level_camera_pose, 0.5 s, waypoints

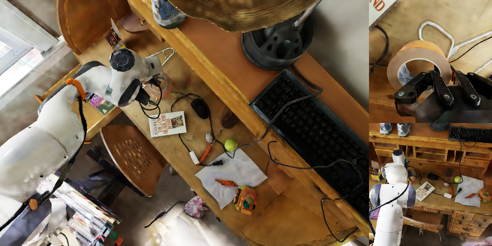R -159 842 269, 6 99 13, -88 -1 47, 22. Camera 1091, 0 100 8, 100 0 0
R460711317506599513412499547022

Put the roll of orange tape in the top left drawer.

R409699304507599510419500558000
